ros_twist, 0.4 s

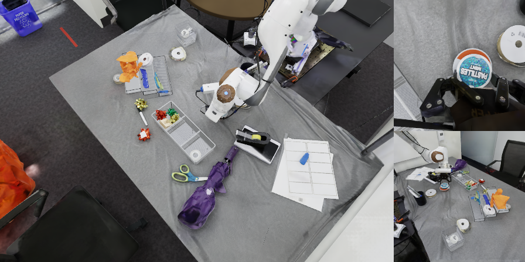R 581 9 35, -24 -25 -94, -80 60 5, 77. Camera 1107 418 1129, -30 -33 -89, -74 67 0

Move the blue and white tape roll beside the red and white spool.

twist: {linear: {x: 0.001, y: -0.001, z: -0.001}, angular: {x: -0.01, y: -0.01, z: 0.00}}
gripper: {position: 0.037}
